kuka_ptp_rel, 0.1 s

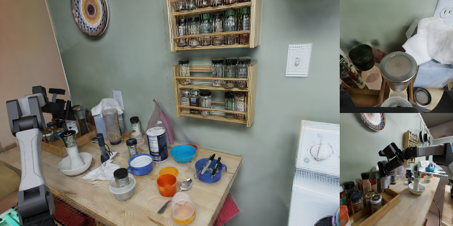R joints 56 140 132 -32 42 30, 420 455 156, 88 10 -47, 11 -99 -1, 46. Camera -158 -602 548, 77 53 -36, 54 -84 -9

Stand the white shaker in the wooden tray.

PTP_REL {A1 0.02, A2 0.13, A3 -1.72, A4 2.05, A5 -0.05, A6 -0.04}
GRIP(38.7)
